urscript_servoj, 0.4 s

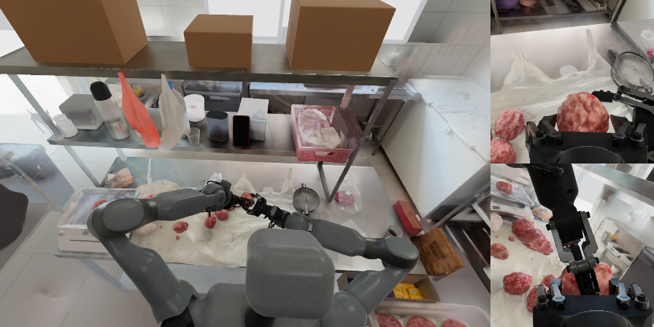R joints 29 34 -69 122 62 -18 9, 519 60 235, 58 74 -33, 79 -42 45, 62. L joints 92 59 -59 -113 -152 16 -8, 517 46 233, 50 -45 -74, -44 -87 24, 83. Camera -116 35 1145, 70 2 -72, 5 -100 1
servoj([0.5022, 0.5965, -1.1980, 2.1274, 1.0891, -0.3146, 0.1511]) # right
rq_move(78) # right
servoj([1.6134, 1.0361, -1.0381, -1.9731, -2.6513, 0.2865, -0.1456]) # left
rq_move(19) # left

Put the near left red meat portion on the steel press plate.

rq_move(113) # right
servoj([1.3351, 0.8927, -0.9743, -2.0666, -2.6768, 0.4885, -0.1539]) # left
rq_move(16) # left
